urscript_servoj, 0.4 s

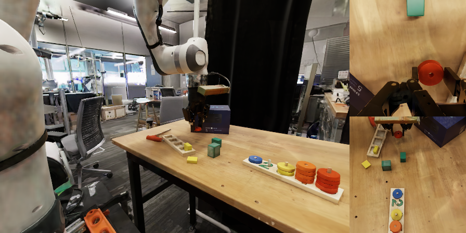R joints 11 14 4 -123 -1 137 -71, 555 147 69, 2 -1 -100, -100 7 -2, 36. Camera 64 -299 254, 62 75 -21, 77 -64 -2
servoj([0.1960, 0.2482, 0.0643, -2.1384, -0.0149, 2.3984, -1.2350])
rq_move(142)

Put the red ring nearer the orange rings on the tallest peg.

servoj([0.1090, 0.1465, 0.0260, -2.1776, 0.0183, 2.3234, -1.3854])
rq_move(255)
